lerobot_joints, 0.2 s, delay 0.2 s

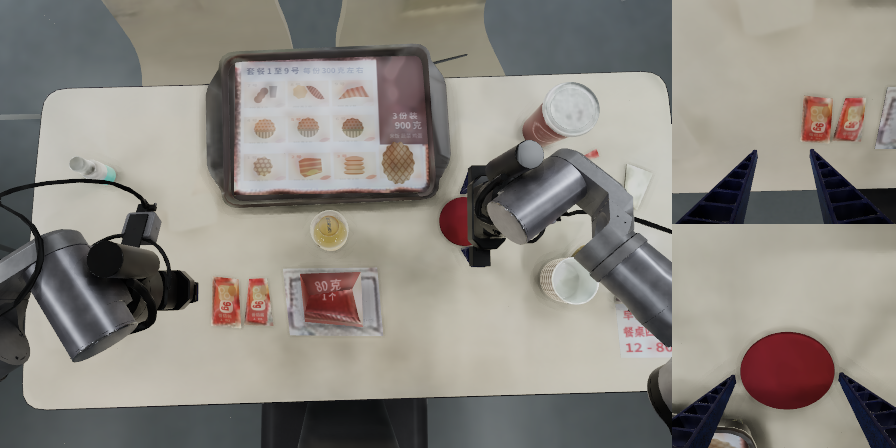R joints -55 -49 63 -76 -71 66 38, 389 -233 12, 0 0 -100, -100 1 0, 103. L joints -31 69 -38 -123 66 88 34, 261 263 114, -1 -1 -100, 3 -100 1, 54. Camera 299 2 860, 10 0 -100, 0 -100 0
{"right_j1.pos": -54.6, "right_j2.pos": -49.5, "right_j3.pos": 63.1, "right_j4.pos": -76.1, "right_j5.pos": -70.5, "right_j6.pos": 66.3, "right_j7.pos": 38.1, "right_grip.pos": 100, "left_j1.pos": -30.7, "left_j2.pos": 69.0, "left_j3.pos": -38.5, "left_j4.pos": -123.0, "left_j5.pos": 66.2, "left_j6.pos": 87.6, "left_j7.pos": 33.6, "left_grip.pos": 52}

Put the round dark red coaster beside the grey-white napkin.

{"right_j1.pos": -54.6, "right_j2.pos": -49.7, "right_j3.pos": 63.1, "right_j4.pos": -76.4, "right_j5.pos": -70.5, "right_j6.pos": 66.5, "right_j7.pos": 38.2, "right_grip.pos": 81, "left_j1.pos": -30.7, "left_j2.pos": 69.0, "left_j3.pos": -38.5, "left_j4.pos": -123.0, "left_j5.pos": 66.2, "left_j6.pos": 87.6, "left_j7.pos": 33.6, "left_grip.pos": 51}
